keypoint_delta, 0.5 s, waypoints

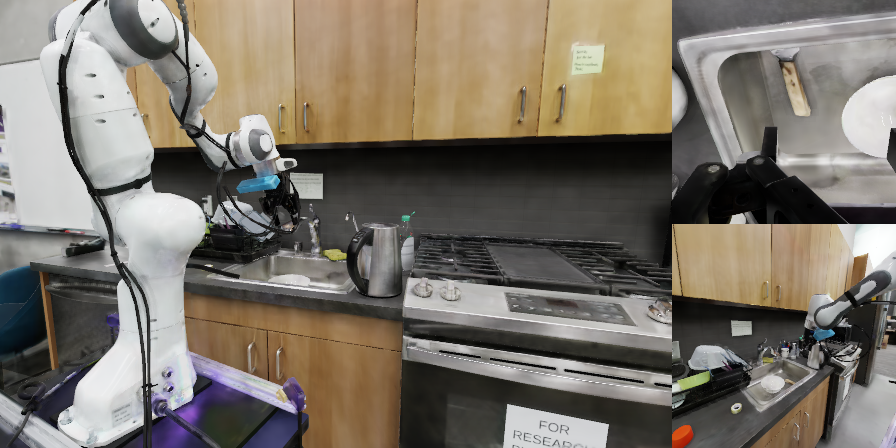R -163 151 1066, 25 95 21, -88 13 46, 70. Camera 501, 0 14 99, 100 0 0

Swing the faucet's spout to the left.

R558544634475507531488488517
